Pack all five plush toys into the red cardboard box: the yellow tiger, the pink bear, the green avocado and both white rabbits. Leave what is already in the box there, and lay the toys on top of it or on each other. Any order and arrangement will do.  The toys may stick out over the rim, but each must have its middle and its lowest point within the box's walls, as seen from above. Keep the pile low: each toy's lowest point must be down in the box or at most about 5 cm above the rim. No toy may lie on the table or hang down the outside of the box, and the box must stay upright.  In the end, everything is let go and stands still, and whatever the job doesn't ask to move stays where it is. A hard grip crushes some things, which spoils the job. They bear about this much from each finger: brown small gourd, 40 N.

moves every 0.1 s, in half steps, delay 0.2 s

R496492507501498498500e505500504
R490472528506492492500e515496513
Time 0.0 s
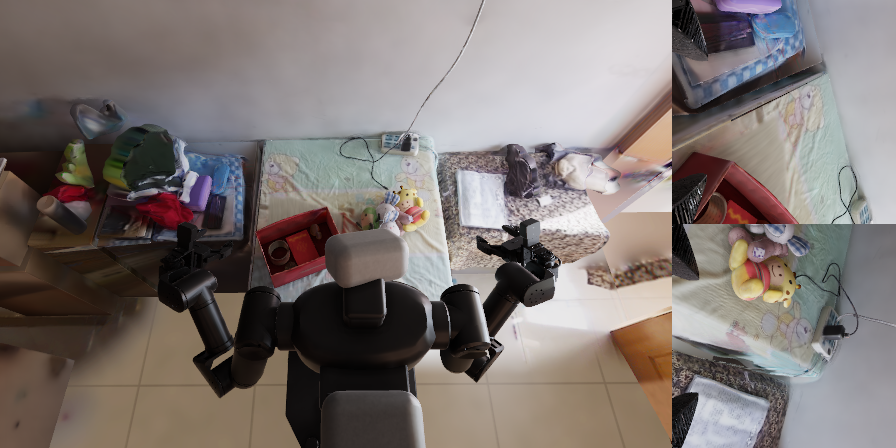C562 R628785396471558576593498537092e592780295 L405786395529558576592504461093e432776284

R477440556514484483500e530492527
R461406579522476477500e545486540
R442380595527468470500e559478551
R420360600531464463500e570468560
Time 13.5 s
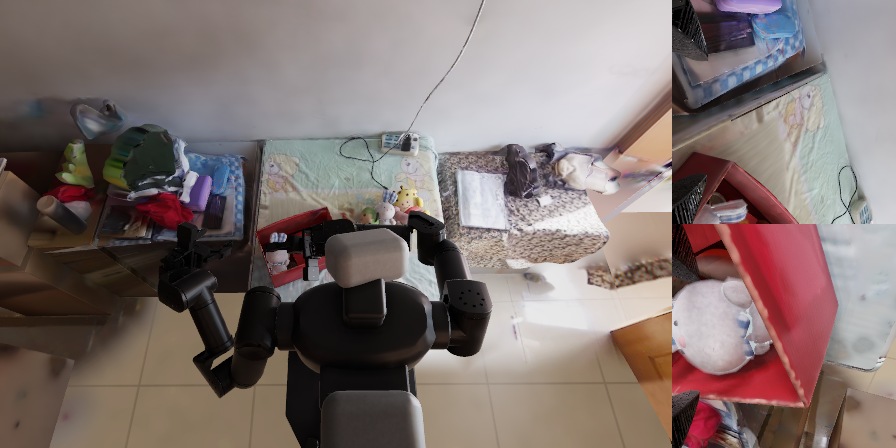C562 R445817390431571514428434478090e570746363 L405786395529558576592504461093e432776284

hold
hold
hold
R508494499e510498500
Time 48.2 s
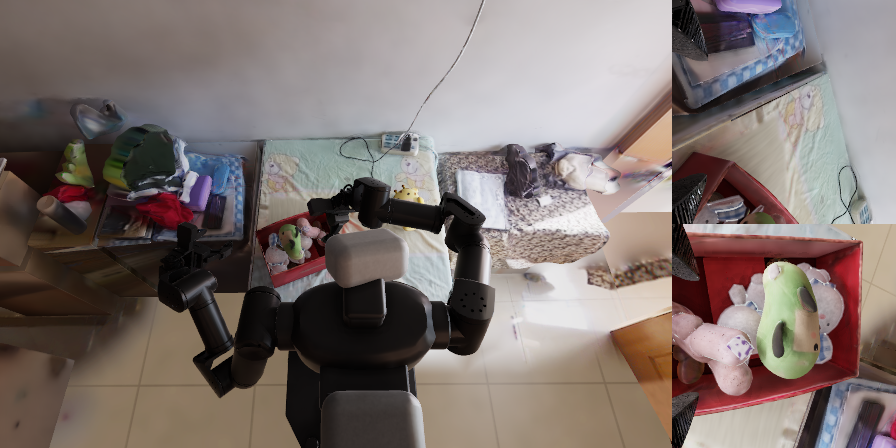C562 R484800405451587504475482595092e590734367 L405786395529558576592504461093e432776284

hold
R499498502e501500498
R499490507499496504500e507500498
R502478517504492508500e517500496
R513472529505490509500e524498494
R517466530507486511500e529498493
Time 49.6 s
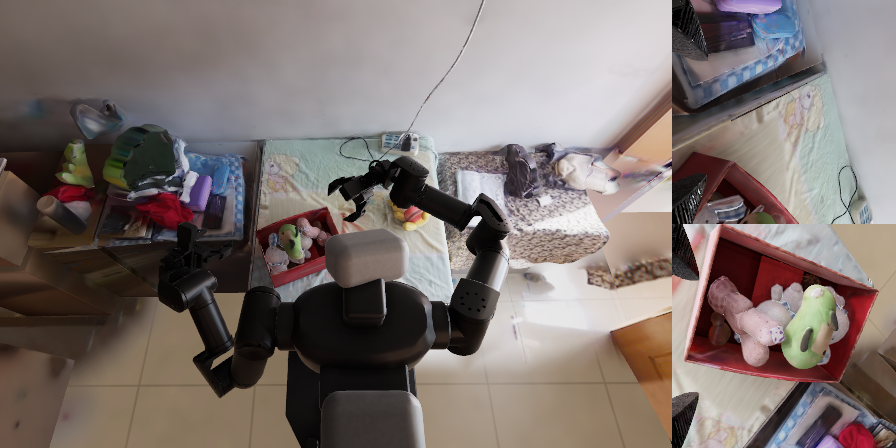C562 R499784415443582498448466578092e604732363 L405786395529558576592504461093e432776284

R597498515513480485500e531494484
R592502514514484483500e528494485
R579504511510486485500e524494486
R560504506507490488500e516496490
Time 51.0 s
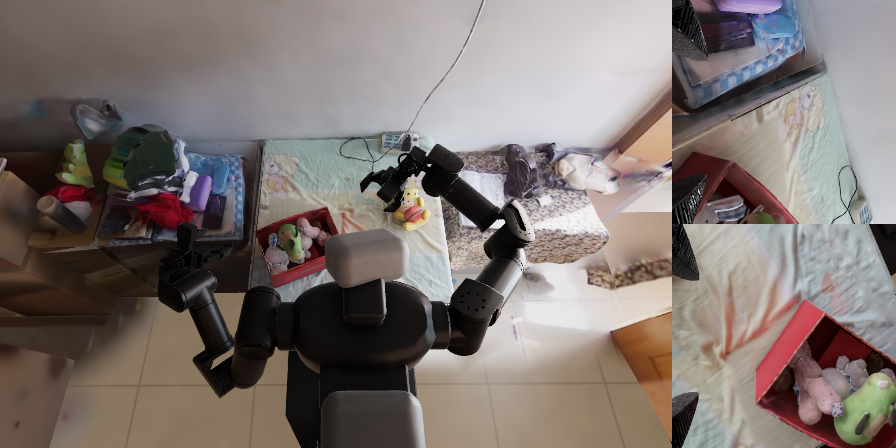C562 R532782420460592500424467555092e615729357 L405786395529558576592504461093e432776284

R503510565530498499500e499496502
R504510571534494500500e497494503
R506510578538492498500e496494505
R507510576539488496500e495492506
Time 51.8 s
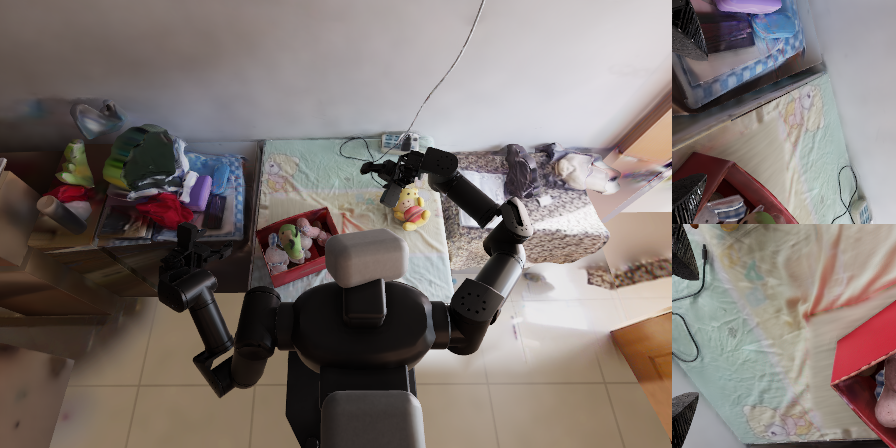C562 R533786447458582538417448522092e614727359 L405786395529558576592504461093e432776284

R522536523526466485500e494490508
R529544511518466484500e494490508
R541554498511466481500e494488508
R553558487505466481500e494488508
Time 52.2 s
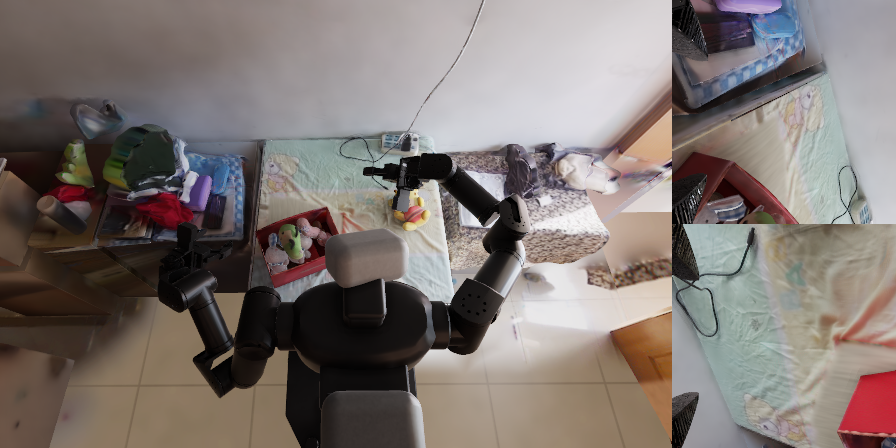C562 R537793454455577545412454489092e613725360 L405786395529558576592504461093e432776284

R564560475499466479500e495488506
R578560471494472476500e495490506
R584554468489476478500e495490506
R589548462485480480500e495490506
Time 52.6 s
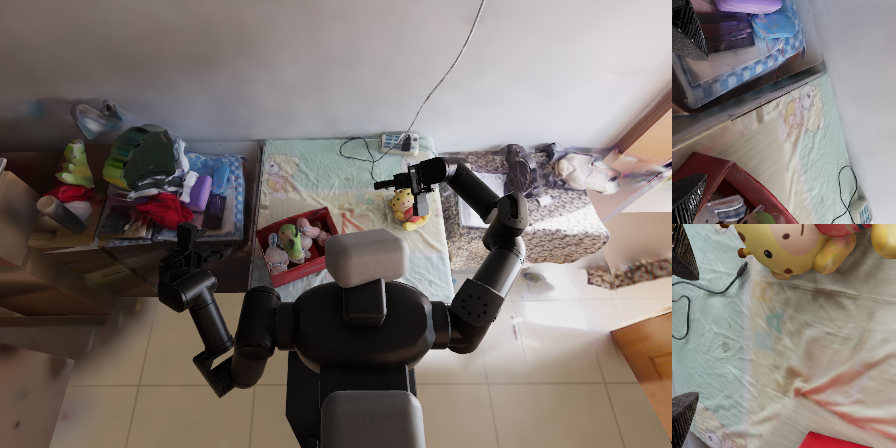C562 R548805450456583535412468465092e612723362 L405786395529558576592504461093e432776284

R593540460484484482500e496490505
R589530465484488482500e496490505
R585524466484494482500e496492505
R571514471486496486500e496494505
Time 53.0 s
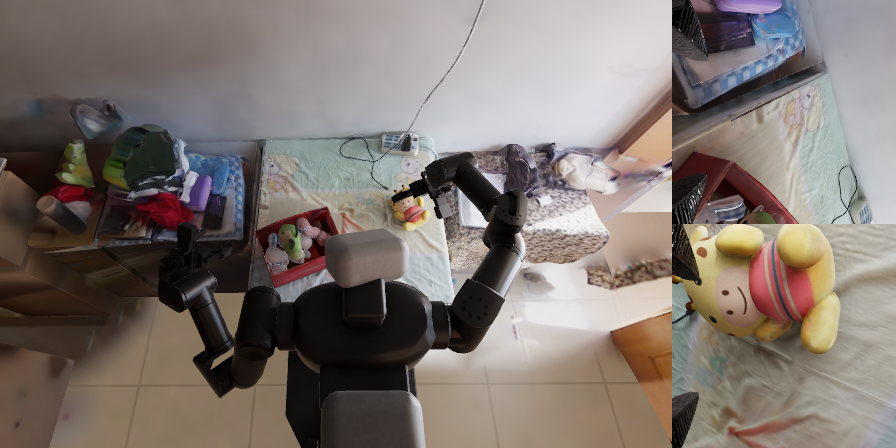C562 R567815441464591520414475456092e611721363 L405786395529558576592504461093e432776284

R556508476488498490500e497494503
R541504485492498494500e497496503
R523502491495498496500e500498500
R511502496e500498500
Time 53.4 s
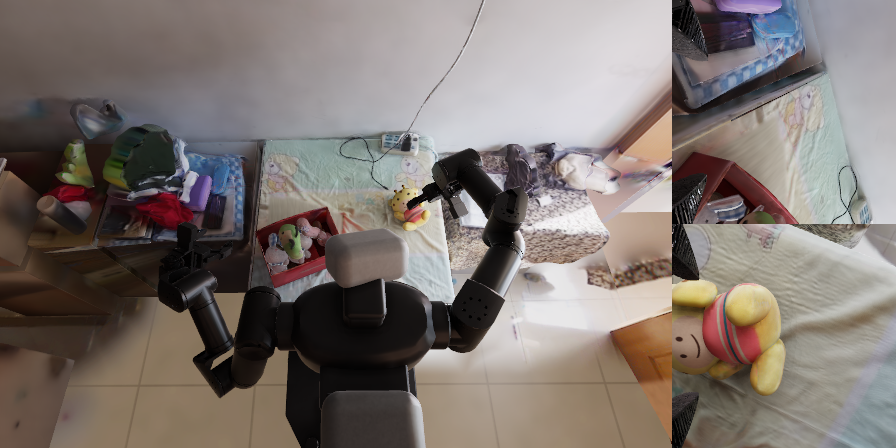C562 R580818436472595510413479456092e610720363 L405786395529558576592504461093e432776284

hold
hold
hold
hold
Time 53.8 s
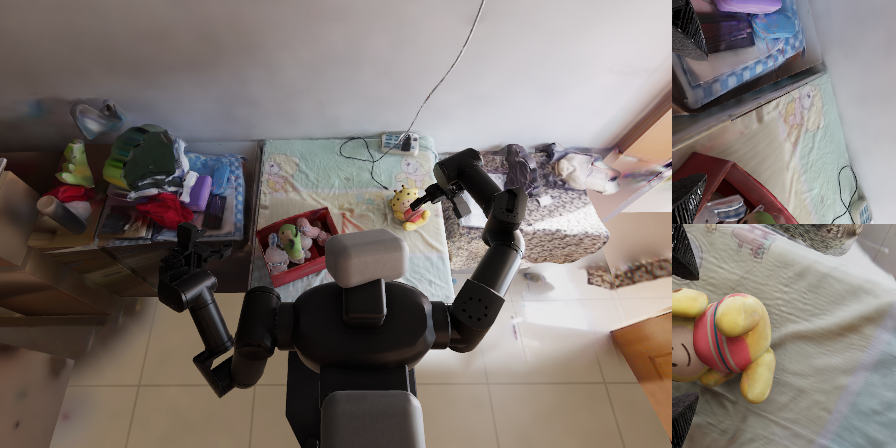C562 R583818435474596508413480456092e610720364 L405786395529558576592504461093e432776284

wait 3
R499510502500504500500
R495522503
R493530502500506500500
R497524500
R497524500
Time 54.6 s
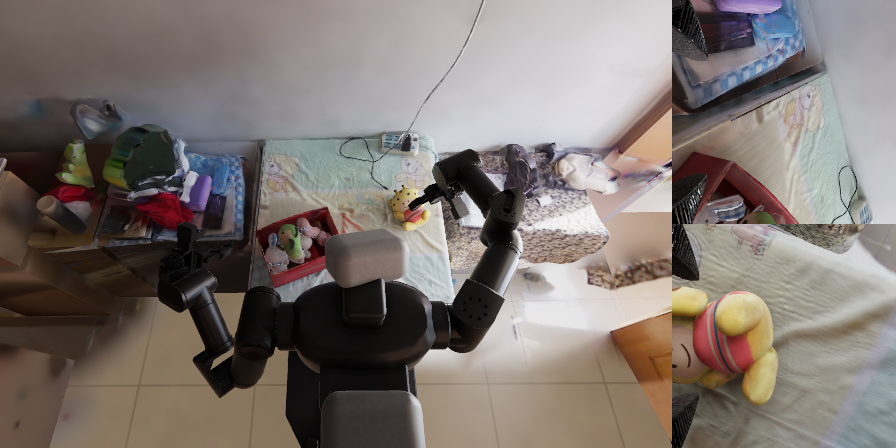C562 R582821436473596509412479458092e609721364 L405786395529558576592504461093e432776284

R493526502
R493532499
R496532499
R498532499
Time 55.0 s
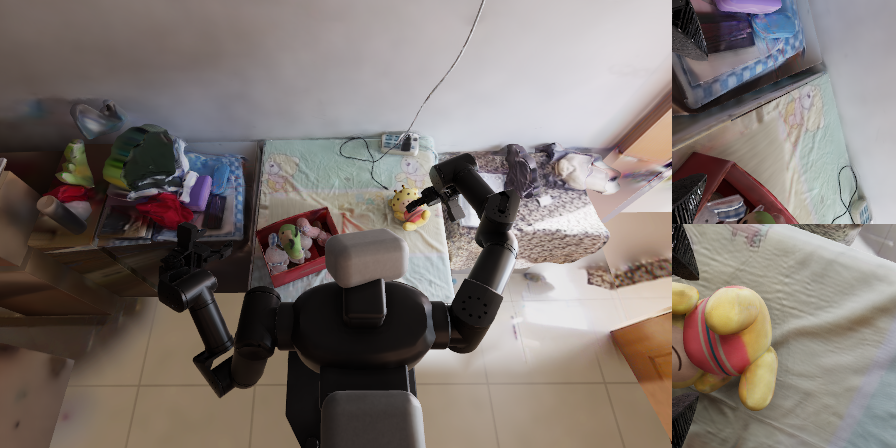C562 R580825436473596509411479459092e606724365 L405786395529558576592504461093e432776284

R497530500
R496532499
R496522499
R500516497
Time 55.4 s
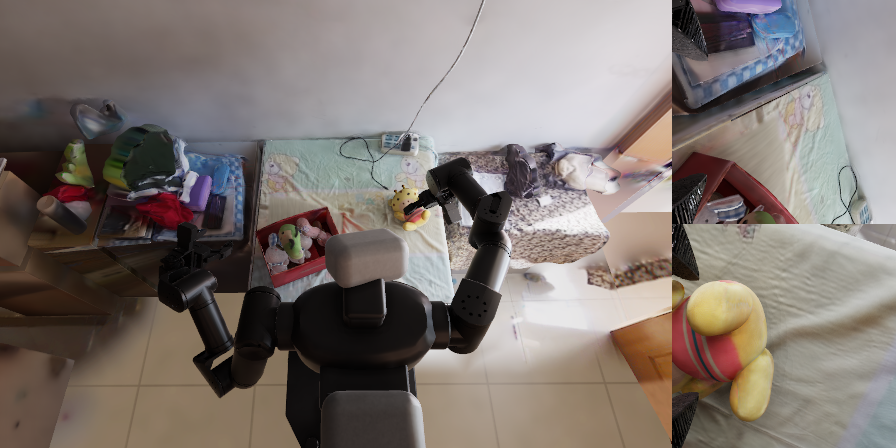C562 R579831437473596509411479459092e603727365 L405786395529558576592504461093e432776284

R502514501
R501510498498500499460
R503504497498500499460
R504502498501500498460
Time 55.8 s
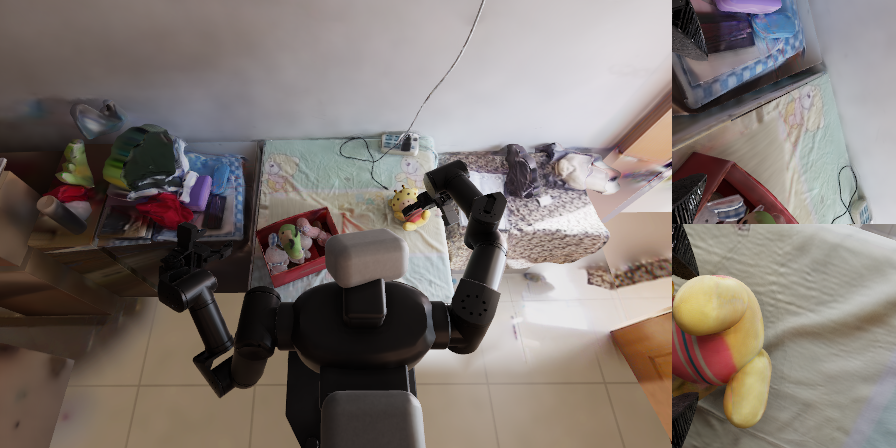C562 R578834437473596509411479459090e601728366 L405786395529558576592504461093e432776284

R504504498501500498460
R503504497498500499460
R503502497498500499460
R502490494
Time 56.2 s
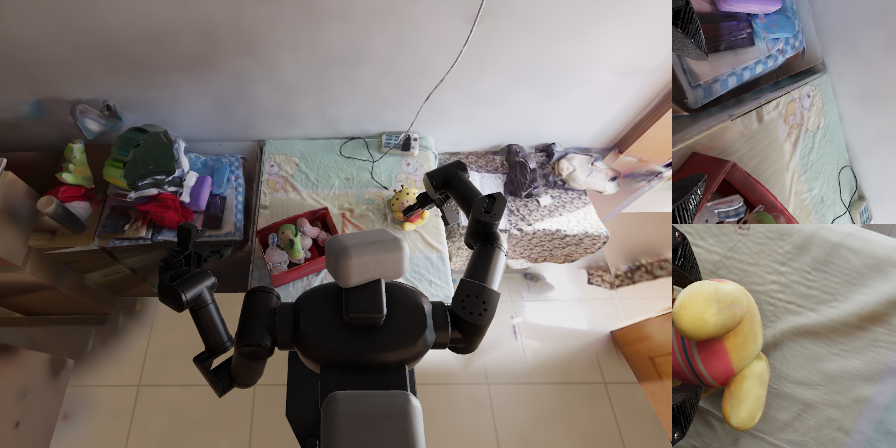C562 R578834437473596509411479459076e601728366 L405786395529558576592504461093e432776284

R501478493
R497470495
R491466498
R493466499
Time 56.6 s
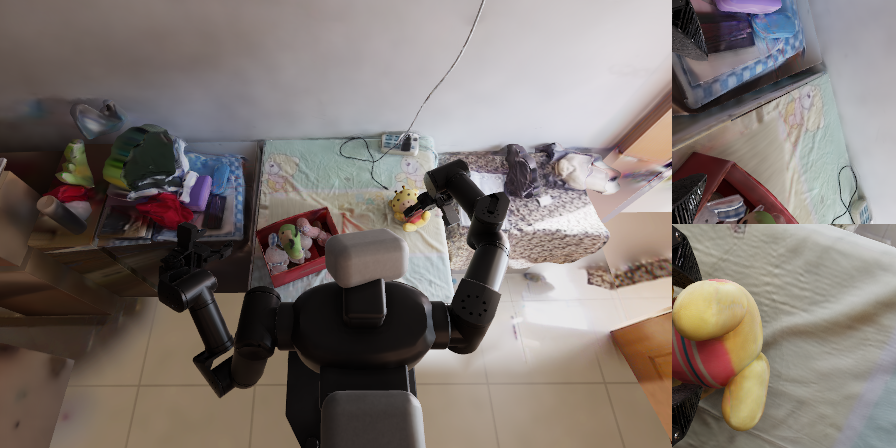C562 R579832435475596508411480459076e603727365 L405786395529558576592504461093e432776284

R493466499
R493466499
R494472498
R496482502
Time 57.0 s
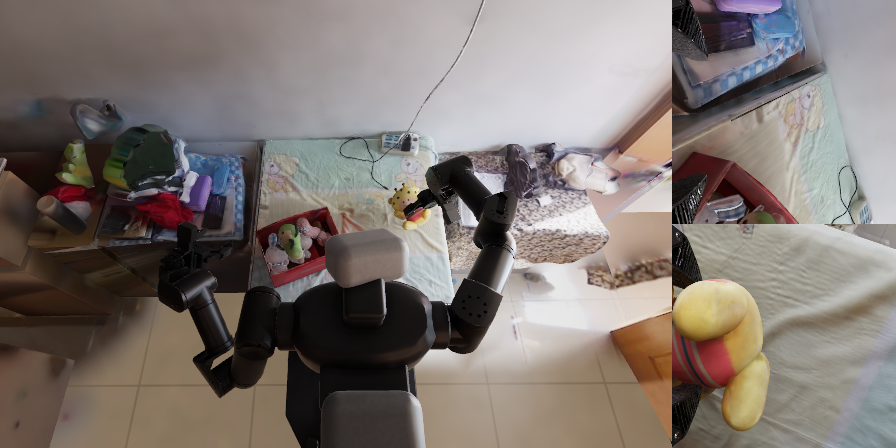C562 R578827434475596508411480459076e606725364 L405786395529558576592504461093e432776284

R496492502
R497496503
R497496500
R499496502
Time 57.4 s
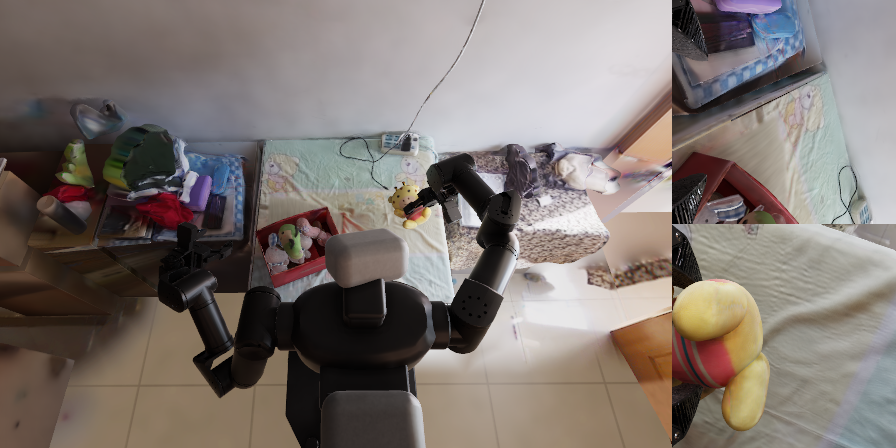C562 R577824434474596509411480459076e608724364 L405786395529558576592504461093e432776284

R499498502
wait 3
R491498505502500501490e501500498
R467494514506498505490e500502500
R431488526514496511490e501502498
R396482531518494515490e500504500
R374474533522496518490e497506500
R353460534523498522490e497508500
